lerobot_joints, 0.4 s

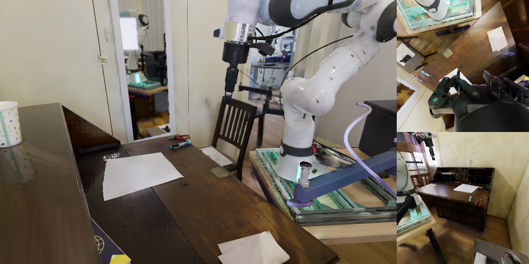R joints 3 -49 16 -147 10 106 26, 312 125 347, 12 -2 -99, 22 98 1, 69. Camera 452 858 541, -6 -92 -38, -100 6 0
{"j1.pos": 3.3, "j2.pos": -49.2, "j3.pos": 15.9, "j4.pos": -147.5, "j5.pos": 9.9, "j6.pos": 106.0, "j7.pos": 26.1, "grip.pos": 82}

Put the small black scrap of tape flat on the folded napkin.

{"j1.pos": -2.8, "j2.pos": -28.7, "j3.pos": 15.5, "j4.pos": -151.1, "j5.pos": 9.1, "j6.pos": 127.1, "j7.pos": 24.1, "grip.pos": 55}
